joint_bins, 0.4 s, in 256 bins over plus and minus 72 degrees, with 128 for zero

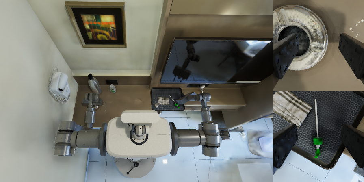R joints 114 -54 -99 -90 48 85 -21, 472 -444 82, 37 21 -90, 50 -87 0, 60. L joints -93 -101 98 -111 12 104 -3, 433 398 40, 18 0 -98, -1 -100 0, 55. Camera -139 33 1461, 45 -3 -89, -2 -100 2

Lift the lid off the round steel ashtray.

128 128 128 128 128 128 128 164 129 132 131 131 124 124 122 64
